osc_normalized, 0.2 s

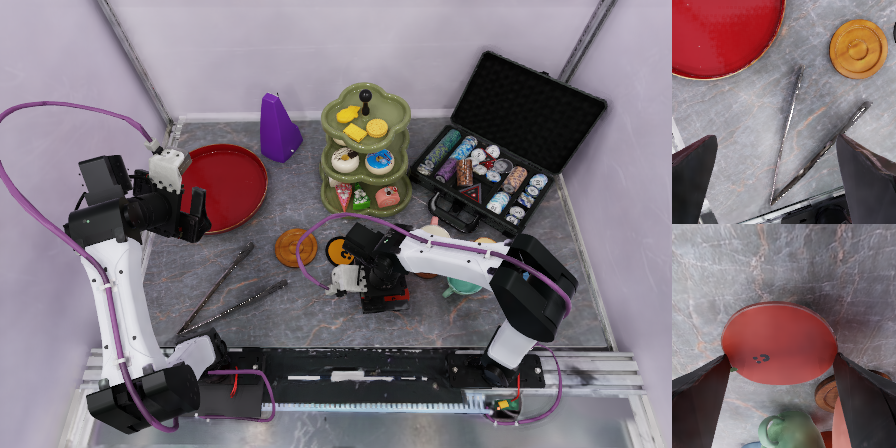R 166 -87 45, -3 9 -100, 99 14 -1, 77. L 241 329 271, 66 -24 -71, -34 -94 0, 86. Camera -163 5 954, 49 4 -87, 2 -100 -3

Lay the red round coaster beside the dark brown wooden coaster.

[0.000, 0.000, 0.000, 0.000, 0.000, 0.000, -0.52, 0.000, 0.000, 0.000, 0.000, 0.000, 0.000, -1.00]
